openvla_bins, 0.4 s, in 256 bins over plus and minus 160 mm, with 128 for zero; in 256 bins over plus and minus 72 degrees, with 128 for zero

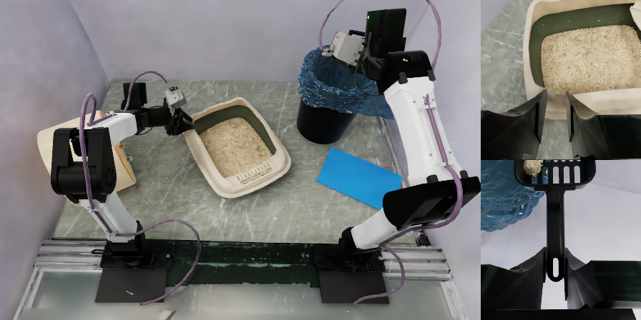R 375 -250 708, 37 -39 84, 23 -84 -49, 22. L -164 -125 923, 85 -14 51, 39 82 -42, 26. Camera 848, 2 -54 -84

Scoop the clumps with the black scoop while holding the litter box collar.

124 119 129 123 132 118 0 128 128 128 128 128 128 78
